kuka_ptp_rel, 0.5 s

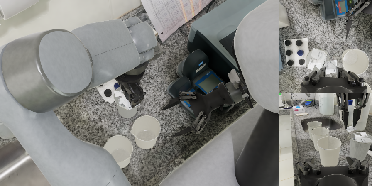R joints 20 -9 -97 132 46 9 -21, 269 -89 85, 31 84 -44, 94 -35 -1, 89. L joints 105 90 -74 -105 -92 40 29, 368 -24 139, 5 -1 -100, -99 13 -5, 29. Camera -8 238 1016, 38 -30 -87, -62 -79 0

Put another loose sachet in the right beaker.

R: GRIP(89.4)
L: PTP_REL {A1 -2.28, A2 0.68, A3 -2.62, A4 -8.22, A5 -4.14, A6 -1.08, A7 -3.87}
L: GRIP(25.2)
